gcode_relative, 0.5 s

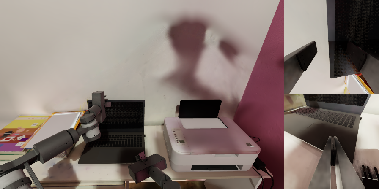R 648 22 30, 77 41 -49, 47 -88 0, 0. L 884 237 249, 96 5 -27, -27 -2 -96, 60. Base. Camera 142 0 657, 90 0 -43, 0 -100 1

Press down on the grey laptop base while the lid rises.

T1 G91 G1 X-3.1 Y-0.3 Z5.6 A-0.2 B0.3 C0.3 S0.0
T2 G91 G1 X-15.2 Y-7.4 Z5.6 A0.1 B-0.7 C-0.4 S63.9
M100 (base) -0.1 0.1 -0.1
